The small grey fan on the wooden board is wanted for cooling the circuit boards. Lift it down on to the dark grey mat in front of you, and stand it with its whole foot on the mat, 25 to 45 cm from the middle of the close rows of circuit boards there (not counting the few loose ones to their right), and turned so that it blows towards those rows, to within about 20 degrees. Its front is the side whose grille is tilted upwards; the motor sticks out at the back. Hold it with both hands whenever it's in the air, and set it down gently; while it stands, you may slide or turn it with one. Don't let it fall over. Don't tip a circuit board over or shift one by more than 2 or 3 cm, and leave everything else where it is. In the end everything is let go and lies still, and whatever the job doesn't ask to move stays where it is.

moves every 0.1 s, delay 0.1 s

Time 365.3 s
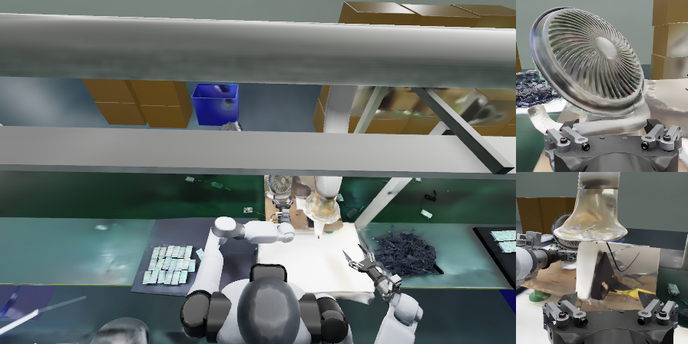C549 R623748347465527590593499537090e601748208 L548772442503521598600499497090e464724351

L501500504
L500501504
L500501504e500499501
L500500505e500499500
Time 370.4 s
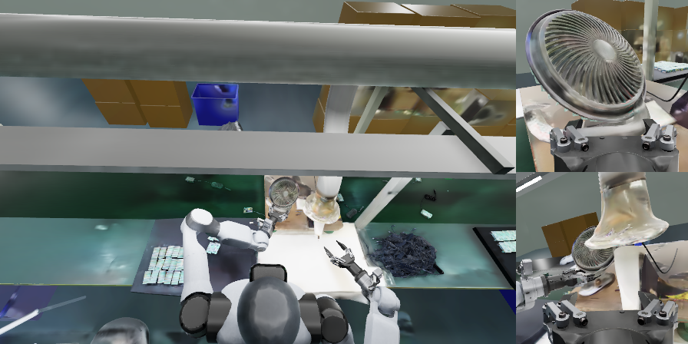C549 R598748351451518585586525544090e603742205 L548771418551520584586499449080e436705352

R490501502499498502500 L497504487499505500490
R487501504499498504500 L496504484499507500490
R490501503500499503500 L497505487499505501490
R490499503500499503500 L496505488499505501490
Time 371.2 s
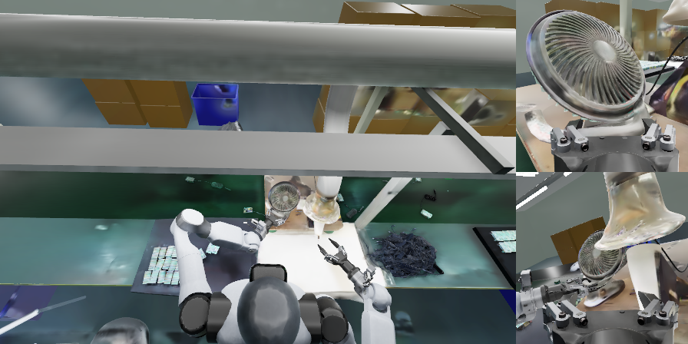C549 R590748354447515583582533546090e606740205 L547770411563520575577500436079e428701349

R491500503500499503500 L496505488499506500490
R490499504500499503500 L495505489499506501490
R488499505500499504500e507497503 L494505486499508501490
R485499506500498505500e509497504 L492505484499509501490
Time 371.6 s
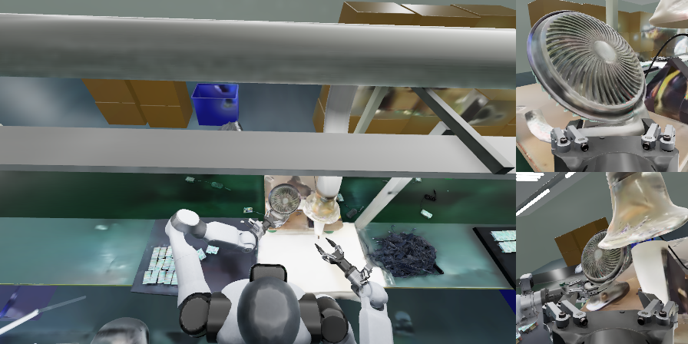C549 R586748355445513583580538547090e607740206 L546770406570520569570499429079e423699347

R485501505499498505500 L493505484499510501490
R486501506499498505500 L492505484499511501490
R485500506500498504500 L491505485499511501490
R486499507500498504500 L490506487499510501490
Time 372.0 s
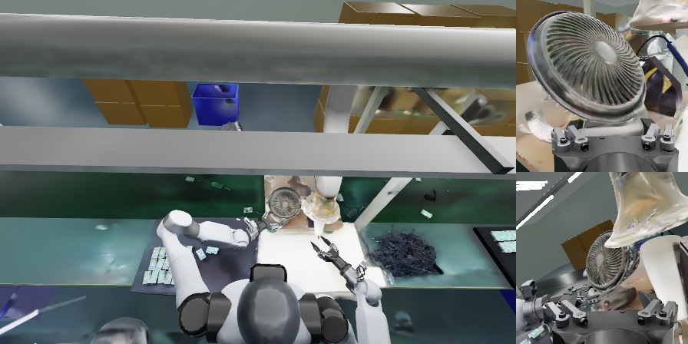C549 R581749357442510581576543549090e609740208 L545770401579520559560499420078e417697345

R486499507500498505500e509501507 L490506488499511501490e482501489
R486499507499498505500e510500507 L490506488499512501490e482503489
R486501506499498505500 L490506490500511501490
R487500507500498505500 L491506491500512502490
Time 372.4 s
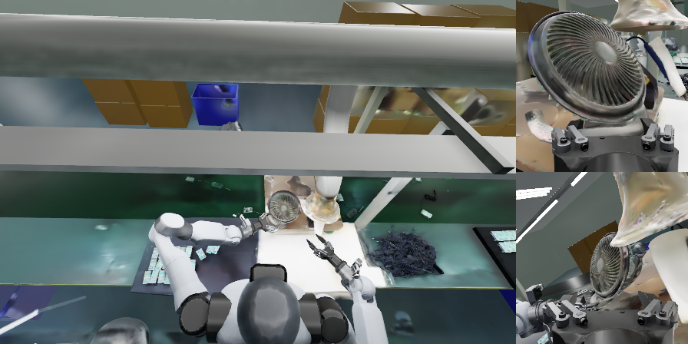C549 R575748360440506579571549550090e612742211 L542770395588520543544499410077e410696340

R487500508500498505500 L490506491500513502490
R489500508499499505500 L489506494500513502490e492503495
R489500507499499504500e508502508 L489506495500513501490e494506496
R493500504e508498505 L492506499500507501490
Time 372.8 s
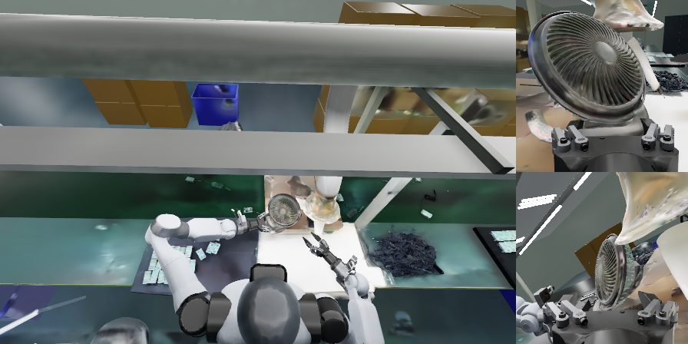C549 R570748362438503578567554551090e613744214 L540770390595520524525499403077e408695338

R493500504500499502500 L493506500499507501490
R493500505500499503500 L493506497499511501490
R494500505500499503500 L493506500500508502490
R495500504500499503500 L494506500500508502490
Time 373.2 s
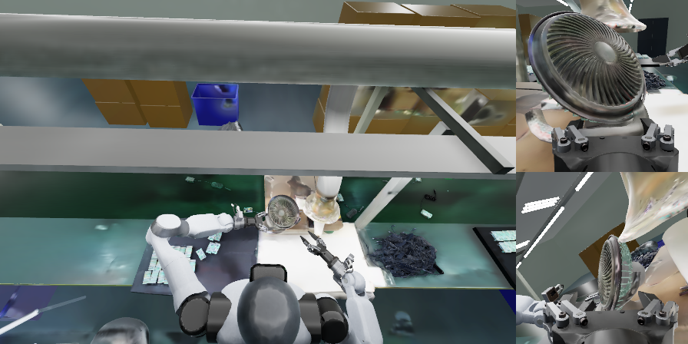C549 R567748364436501577564557552090e615745216 L538770389597520511512499401077e408697339

R495500504 L494506498500510501490e504509502
R496500504500499502500 L494506499500509501490e504510502
R496500504 L495506500500508501490
R496501504500500502500 L495506501500508502490
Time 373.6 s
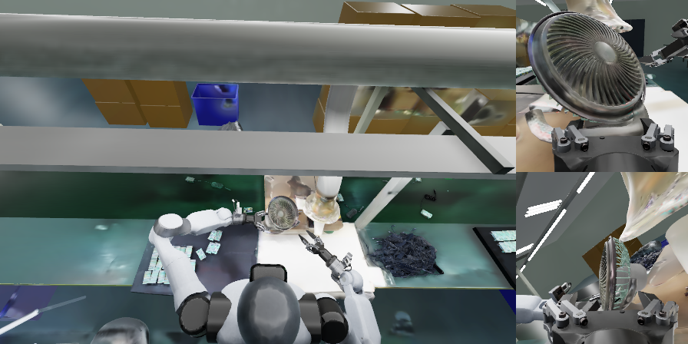C549 R565748365435499576561559553090e615747218 L536770388598520498498500400077e410699340

R495500504499500502500 L495506501500508502490
R497500503e506498504 L496506501500505501490
R497500502500499501500e506498504 L497506501500504501490
R496501502500499502500 L496506500499506501490
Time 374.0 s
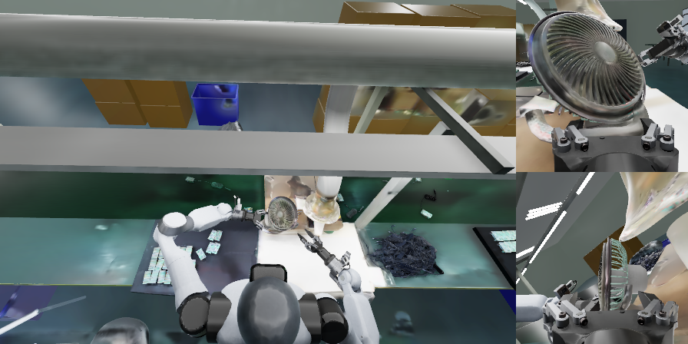C549 R563748366435498576560560552090e616747220 L535770388597520489488500401077e413700342

R496500503 L496506500500507501490
R498499503 L497506501500504501490
R498499503500500501500 L497506501500504502490
R497500503500499502500 L496506501500505502490
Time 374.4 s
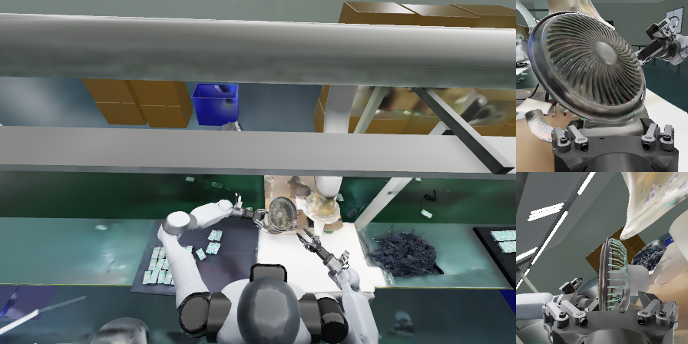C549 R562748367435497576559562553090e617748221 L535770388596520481480500402077e417702344

R497500503 L496506501500505502490
R497500503 L496506501499505501490
R496500503500500502500 L496506501499506501490
R497500502 L497506501500504501490
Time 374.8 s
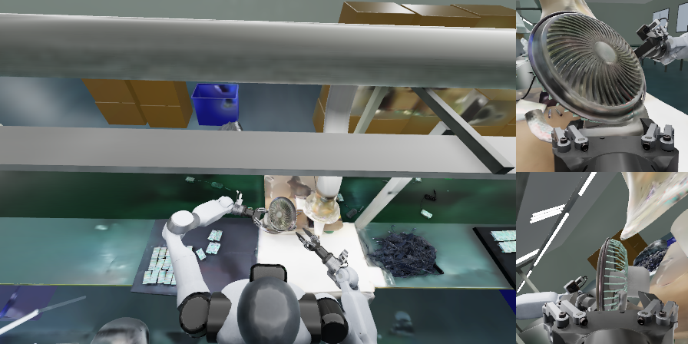C549 R560748368434496575557563553090e617749222 L534770388594520473473500404077e420704346

R499500502 L498506501500503501490
R499500503500500501500 L497506501500503501490
R499500502 L497506501
L497506501
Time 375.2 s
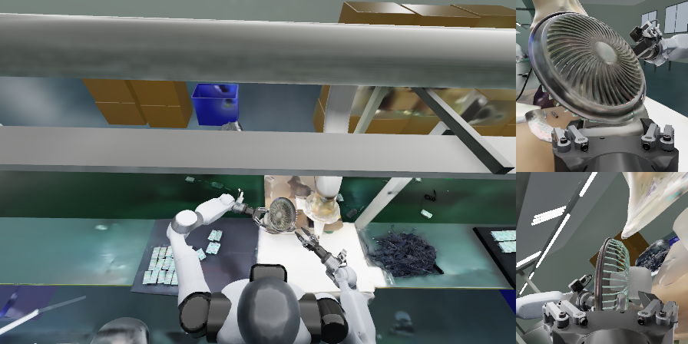C549 R559748369434495575556564553090e617750223 L534770388593520468468500405077e423705347

L497506501
L497506501
L497506500
L498506500
L498506500
L497506500
R498500503 L497506500
R496500507 L498506501
R492499510 L497506501
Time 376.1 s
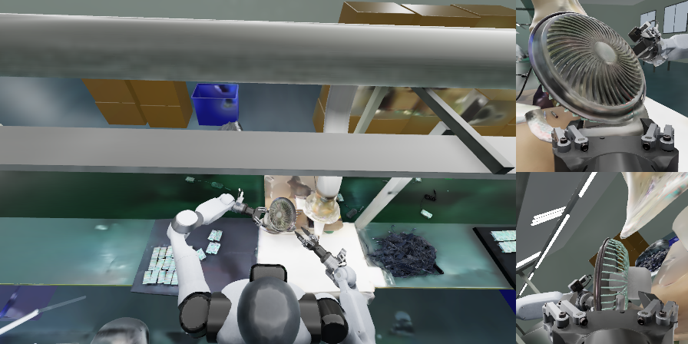C549 R559748370434495575556564553090e617751224 L534770388593520468467500405077e424706347

R490499512 L497506500
R488498513 L498506500
R489498513 L498506500
R492499509 L497506500
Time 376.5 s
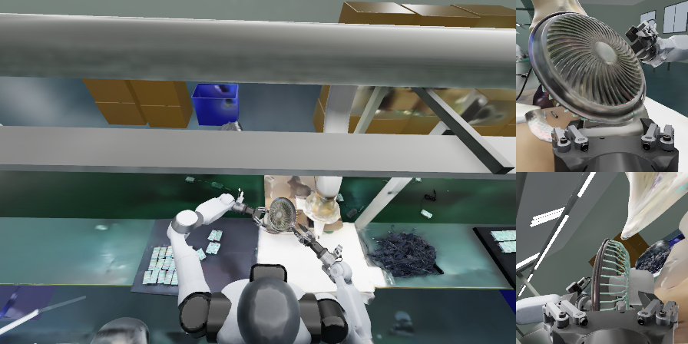C549 R555748375435495575556564553090e617754229 L534770388593520468467500406077e424706347

R494500507e506501509 L497506500
R494500506e506500508 L498506500
R494499505 L497506500
R495499505 L497506500
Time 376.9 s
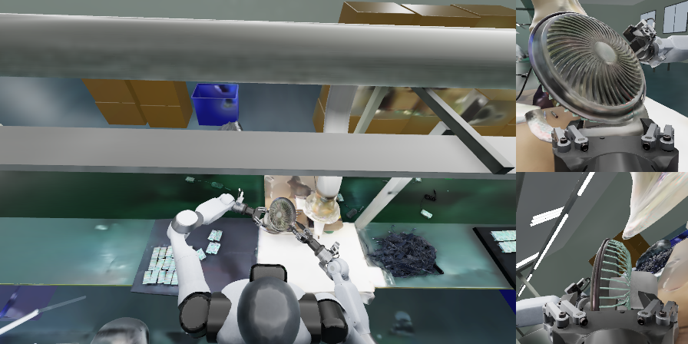C549 R553748377434495575556564553090e619755233 L534770388593520468467500406077e424706347

R497499504 L498506500
R497500503 L498506500
R496500504 L497506500
R496500504 L497506500
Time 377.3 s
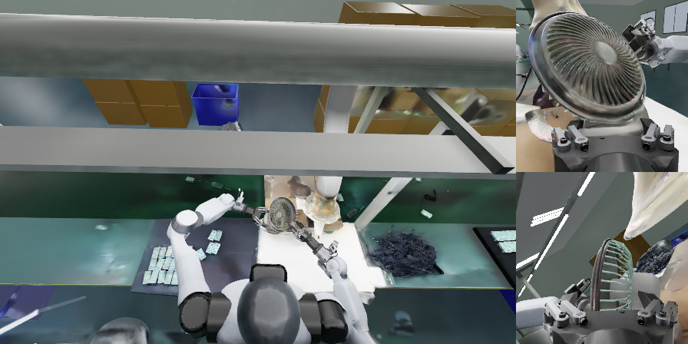C549 R551747379434495575555564553090e619756235 L534770388593520468467500406077e424706347

R498500502500499500460 L497506500
R499501501500499500460 L498506500
R499501500500500500460 L498506500
R499500499500500500460 L497506500
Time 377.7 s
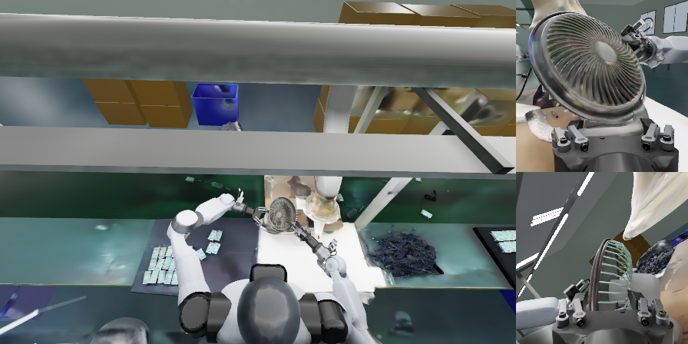C549 R551747380434495575555564553058e619757236 L534770388593520468467500405077e424706347

R498499498500499500460 L497506500
R498499498500499500460 L498506500
R498499499500500500460 L498506500
R498499499 L498506500
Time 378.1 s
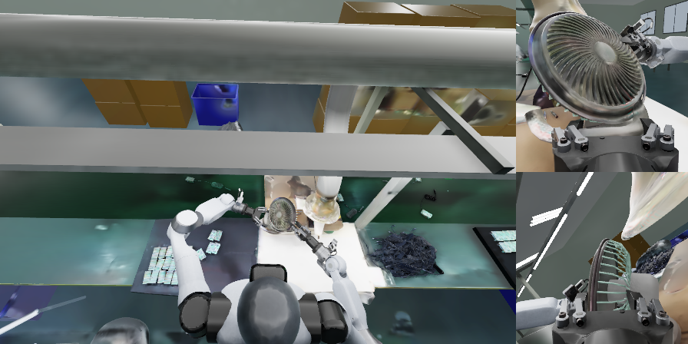C549 R551748381434495575556564553056e619757236 L534770388593520468467500405077e424706347

R498499499 L498506500
R499499499 L498506500
R499499499 L498506500
R498499499 L498506500
L498506500
L498506500
L498506500
R498495499 L497501500
R497492499 L496496500
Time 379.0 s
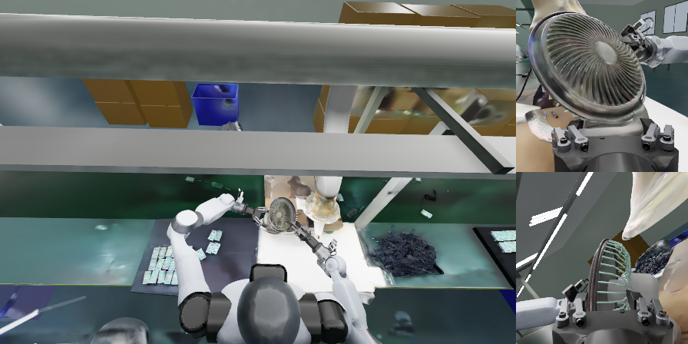C549 R551748381435495576556564552056e619757236 L534770388593520468467500405077e423705347

R495489499 L495493500
R494486500 L495489501
R491487499 L492491500
R488488498501499500490e505497503 L489492499
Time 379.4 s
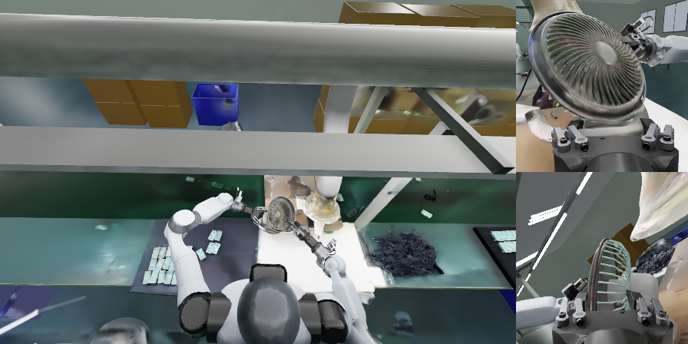C549 R549745380434496575556564552056e619757236 L531767387592521468467499406077e421703346

R489491498e506496503 L490495499
R489492497 L489496498
R487492496 L488496497500499500490
R485492496501499501490 L486497497
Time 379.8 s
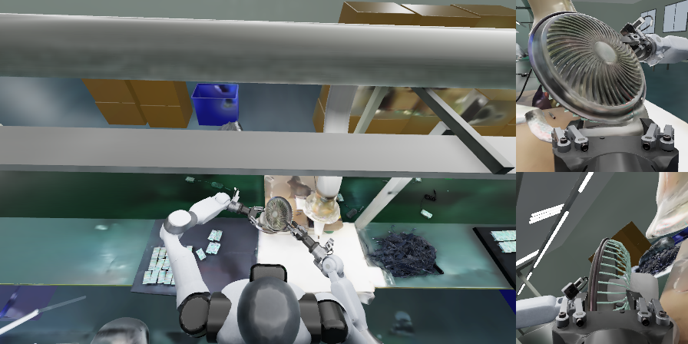C549 R544743379434497575556564552056e620757237 L527766386592521468467499405077e417701344

R489493497 L489497498
R489494498502499500490 L489498498500498500490
R487494498 L487499498
R485495497 L486499498
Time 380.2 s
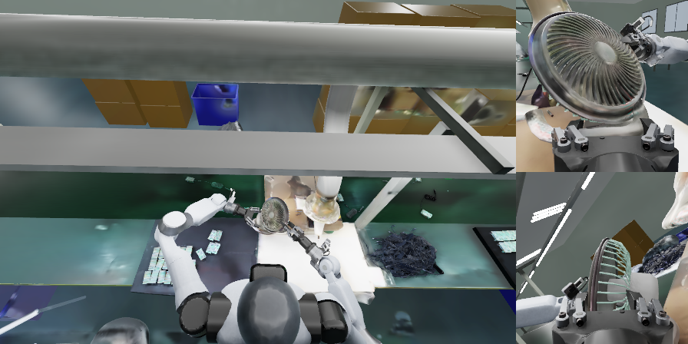C549 R539743377433497574555564553056e619757237 L522765385593521469469499405077e413700342

R489494498501499501490 L490499499
R489495498 L489499499
R487495498 L488499498
R484495497 L485500498500498500490
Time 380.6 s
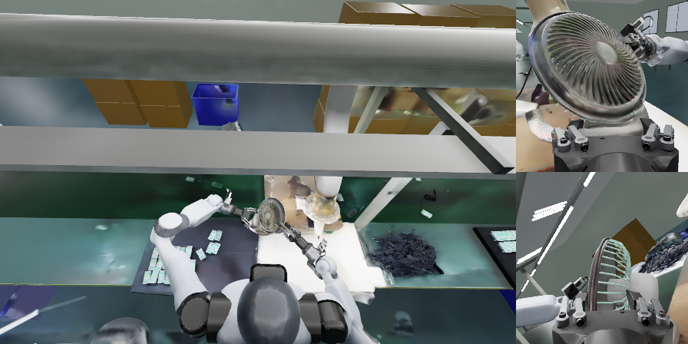C549 R535743376432497574555564553056e618759238 L517765383593521470469499405077e410699340

R488494498 L489499499
R488495498501499501490 L489499499
R487495498 L488499499
R485495497502498500490 L486500498
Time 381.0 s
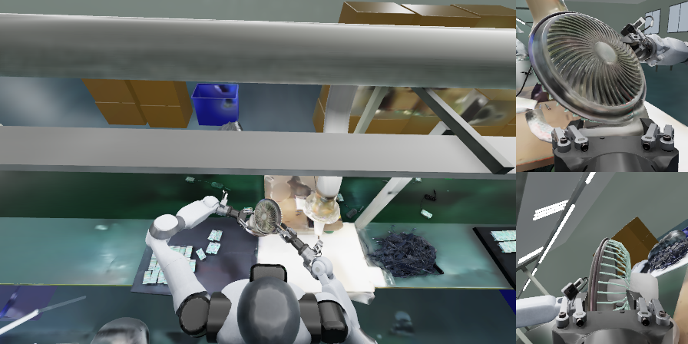C549 R530743375432497573554565554056e616760238 L512765382593521471470499405077e406699337

R488495498 L489500499501499500490
R488495498 L489500499e489502491
R486495498 L487500498500499500490e488503490
R485495498 L486500497
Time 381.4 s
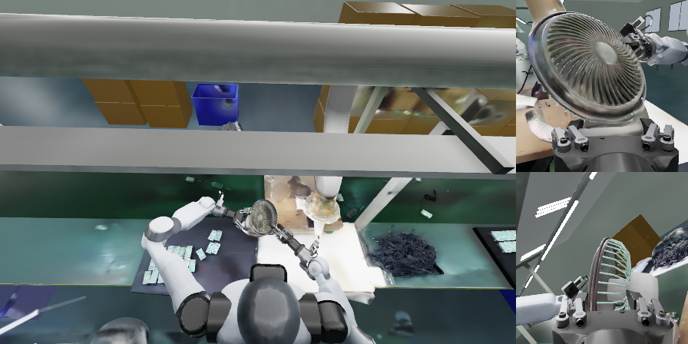C549 R525744374431497572554564555056e615762239 L507766381593521471471499404077e403699334

R489494498 L490500498500498500490
R489495498501499501490 L490500498
R487496498 L488500498
R486496498 L486501498
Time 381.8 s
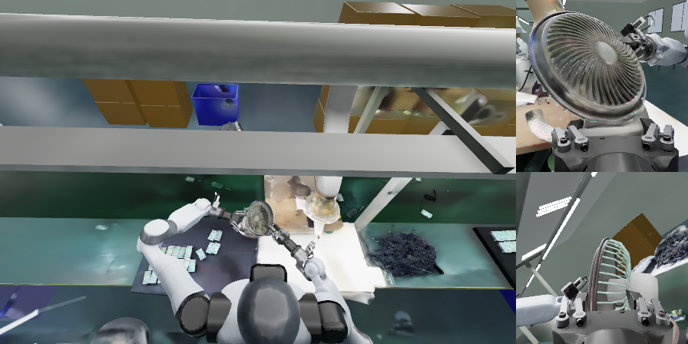C549 R520744373430497572554564555056e613763240 L502766379594521473472499404077e400699331

R489495498 L490500499
R490497498501499501490 L491502498500499500490
R488499498 L489504498
R486501498501498501490 L487506497500498500490
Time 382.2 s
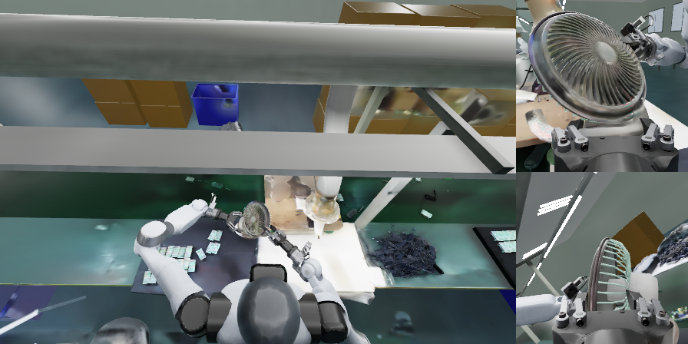C549 R516744372430497571553564555056e612765241 L498766379594521473473499404077e398699329

R489500498 L490505498
R489501498 L490505498
R488502498 L489507498
R487504498 L488508498500498500490
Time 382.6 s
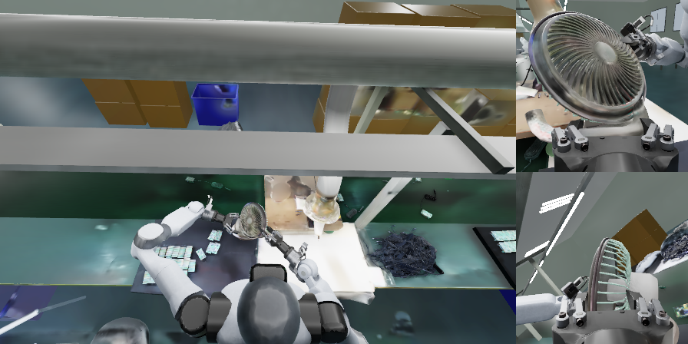C549 R511747370429497570553564556056e610766241 L493768377594521475474500403077e395700327

R490503499501499501490 L490507498
R489503499 L490508499
R489504499501499501490 L490508499
R488505499 L488509498
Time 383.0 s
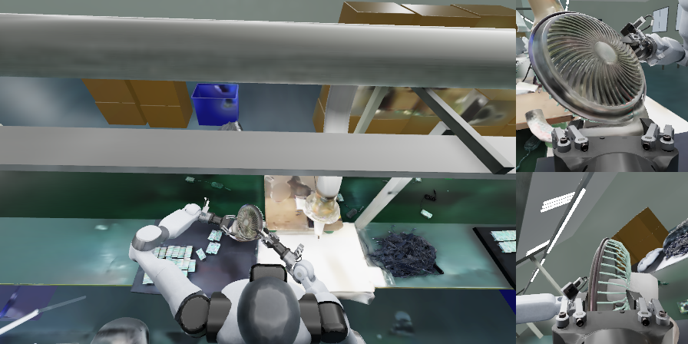C549 R506749369428496570552564557055e608768242 L488771376595521476475500403077e394701325

R490503499 L491507499
R490503499 L492507499
R491503499 L492508499
R491503499500499501490 L492508499499499500490
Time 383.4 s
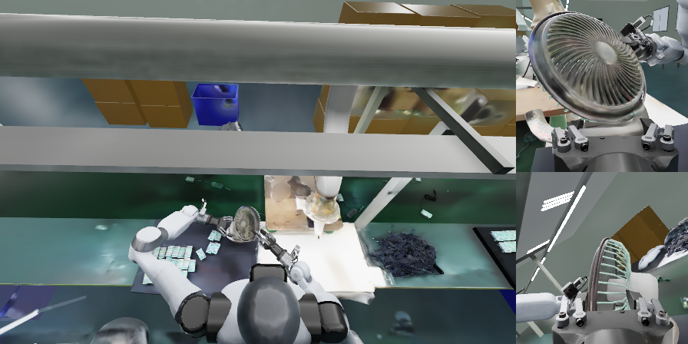C549 R503752369428496569552564557055e606769242 L485774375595521476476500403077e394702324

R492502500 L493507499
R493501500e492505500 L494506500
R494502500e492504499 L495506500
R496502500 L497507500
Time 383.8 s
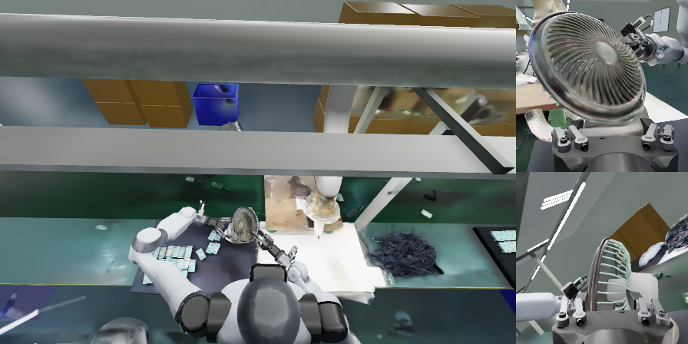C549 R500755368428497569552564557055e604770242 L482777375595521477476499403077e393704324

R497502500 L498507500
R498502500 L498506500
R498501500 L498506500
R498499500 L499504501
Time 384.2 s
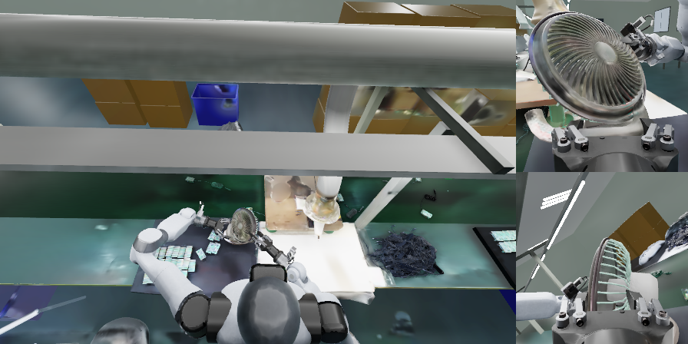C549 R499757368427497569551564557055e603770242 L481779374595521477476499403077e394705324

R499499500 L500504501
R499500500 L500504501
R499501500 L500505500
R499501500 L500505500
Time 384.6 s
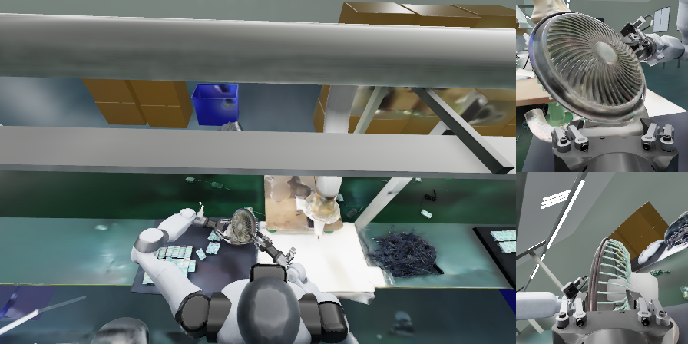C549 R498759368428497569551564557055e603770241 L480781374595521476476499403077e394706324

R499501500 L500505501
L500504501
R499499501 L500504501
R499500500 L500505501
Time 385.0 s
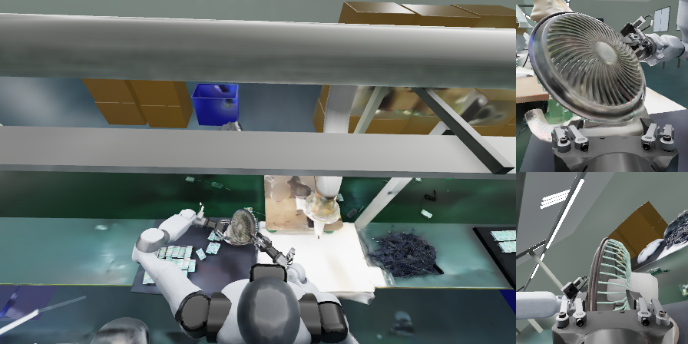C549 R498761368428497569551564557055e602770241 L480783374595521476476499403077e395707325

R499501500 L500505500
L501504500
R500498501 L501502501
R500496501
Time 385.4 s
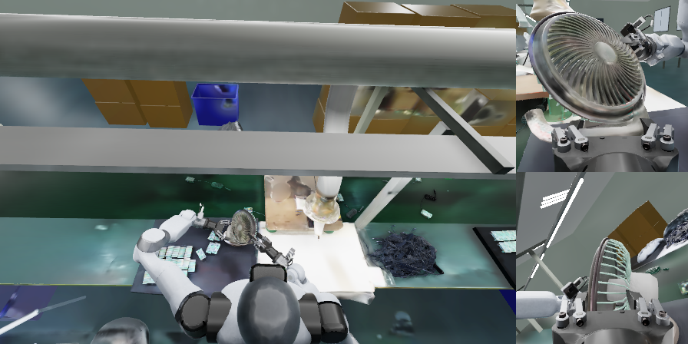C549 R498762368427497569551564557055e602771241 L480784374595521476476499403077e395708325

R500496500
R500495500
R500495500
R499496500
R499496500
R499497500
R499497500
R499499500 L500502500
R499500500 L500504500
R499502499 L500505499
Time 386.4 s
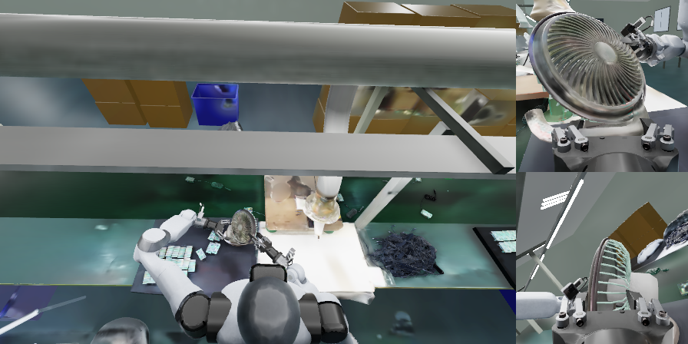C549 R498762368428496569551564557055e602771241 L480784375595521477476499403077e396708326

R499502499 L499505499
R499502499 L499505499
R499503499 L499505499
R499503499 L499505499
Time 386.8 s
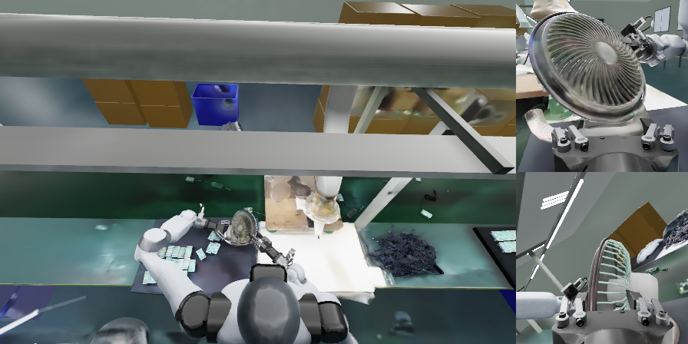C549 R498763369428496569551564557055e602771241 L480785375595521477476499403077e396709326

R499503499 L499506499
R500500500 L500500500
hold
L499500499
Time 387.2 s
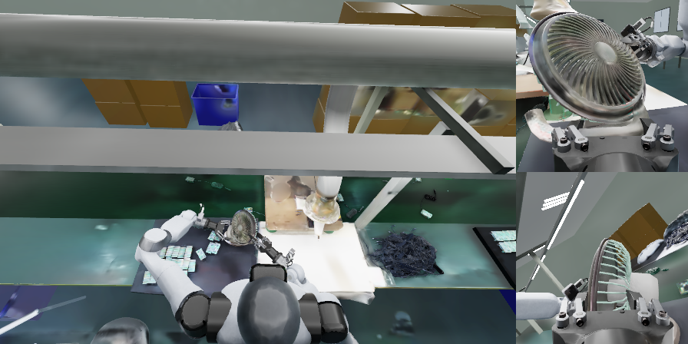C549 R498764369428496569551564558056e602771241 L480786375595521477476499403077e396710326

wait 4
R500502500 L499502499
R500503500 L499503500
R500503500 L500504499
R500504500 L500504500
R500504500500500500534 L500504500500500500514
R500504500500500500534 L499504499500500500513
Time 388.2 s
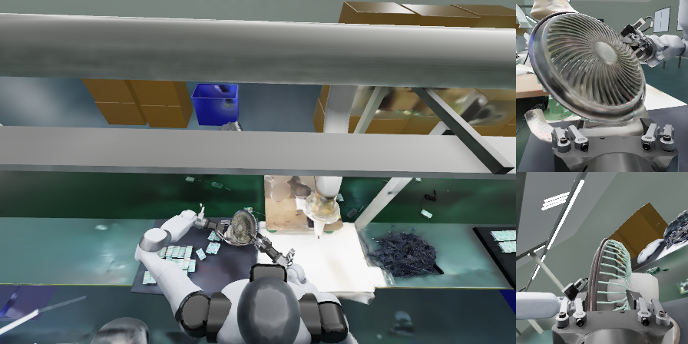C549 R498763368427495569550564558057e602771241 L480786375595521477476499403077e396710326

R501505501500501499530 L499503499500500500511
R503510503499502498511
R503510503
R504511503
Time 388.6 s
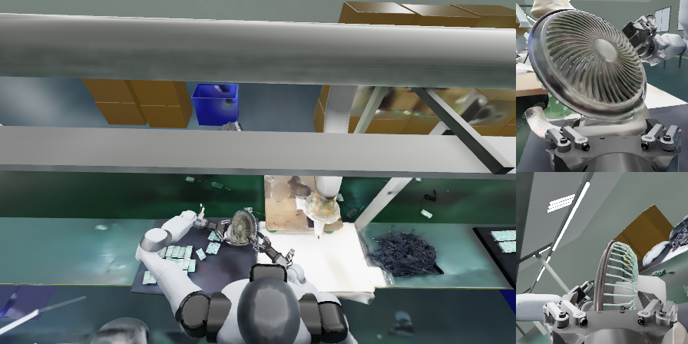C549 R497761368427493568549564560089e602771241 L480787375595521477476499403088e397710326

R503509502
R502507501
R506504497 L496499501500498500500
R510503492 L492498502500497500500
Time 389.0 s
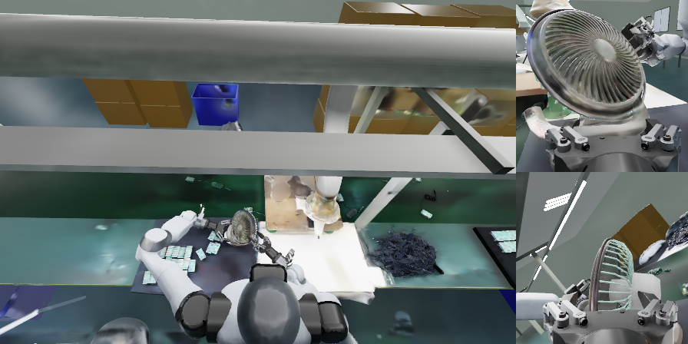C549 R498764368428495569551564558089e602770241 L480787375595521477477499403088e396710326

R511501489 L490497502500496500500
R508499491 L493497502
R508498491 L491496501500497500500
R509497490 L489494501500496500500
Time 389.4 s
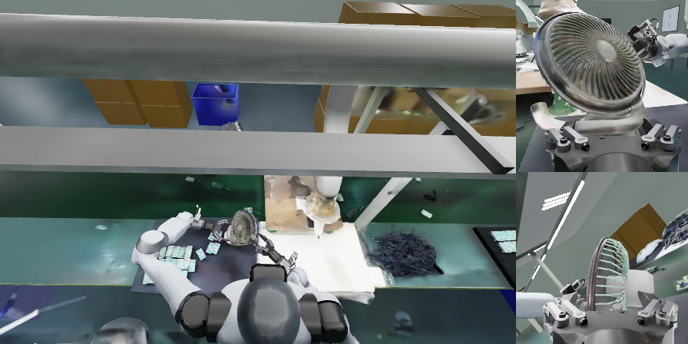C549 R502765365428495569551564558089e605767237 L476786376596521481481499402088e394709323

R510497489 L487493501500495500500
R510497489 L488493501500495500500
R511497489 L488493501500495500500
R508498492 L491495501500496500500
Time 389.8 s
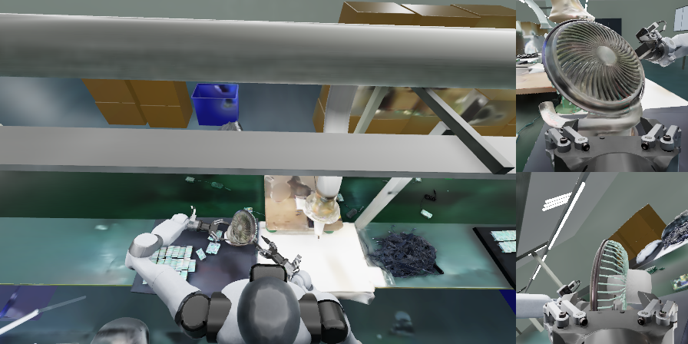C549 R506764361428495569551564558089e609763233 L471784376597521488488500401088e390707319

R507496493 L492494500500497500500
R506494493 L491492499499496500500
R507493492 L489490500499495500500
R507494492 L490491499500495499500
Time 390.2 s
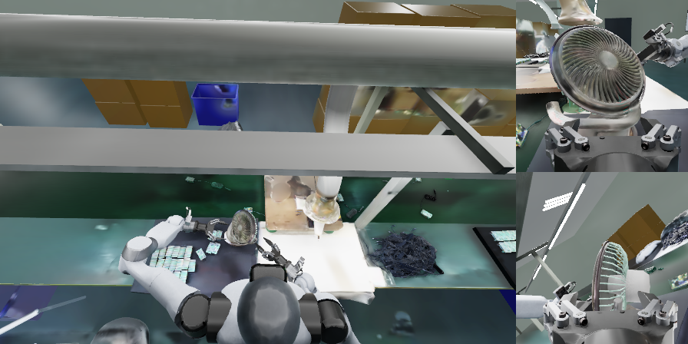C549 R509763358428495569551564558089e611759230 L467781376598521494494499400088e387704314

R506494493 L492491500500496499500
R504496495 L493494499500497500500
R505489494 L490484500500494500500
R507482492 L486475499500490500500
